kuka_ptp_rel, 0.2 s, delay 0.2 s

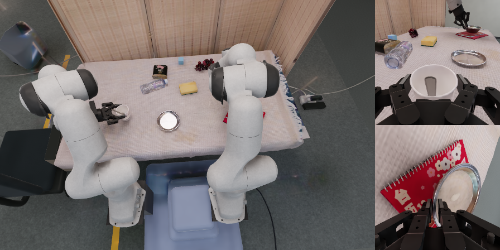R joints 8 32 -15 -112 -13 115 17, 484 -375 68, -48 -28 -83, -72 -42 56, 10. L joints 15 35 23 -131 -79 90 121, 447 313 80, 37 -89 -27, -92 -38 0, 68. Camera -193 -47 1116, 46 -1 -89, -3 -100 0

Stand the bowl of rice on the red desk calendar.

R: PTP_REL {A1 0.15, A2 -0.31, A3 -0.11, A4 -0.47, A5 -0.19, A6 0.47, A7 0.30}
R: GRIP(0.0)
L: GRIP(68.0)
